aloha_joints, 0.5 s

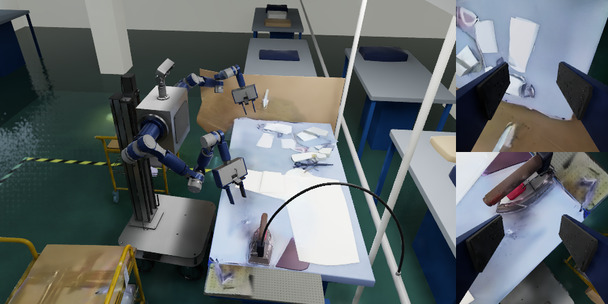R joints -51 104 100 -122 -43 129 1, 521 -371 218, 33 -27 -91, -63 -78 0, 64. L joints -127 -32 116 -132 -64 109 32, 458 483 220, 30 4 -95, -94 -14 -30, 53. Torso joints 507. Base. Head 0 32. Camera 704 -1541 1284, -16 81 -56, 98 19 0
[-2.220, -0.555, 2.022, -2.306, -1.116, 1.907, 0.552, 0.62, -0.883, 1.822, 1.737, -2.124, -0.752, 2.250, 0.011, 0.74, 0.507, 0.000, 0.000, 0.000, 0.000, 0.556]

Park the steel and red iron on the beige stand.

[-2.219, -0.555, 2.022, -2.306, -1.115, 1.907, 0.552, 0.61, -0.883, 1.822, 1.737, -2.123, -0.752, 2.250, 0.011, 0.72, 0.507, 0.024, 0.000, -0.007, 0.000, 0.556]
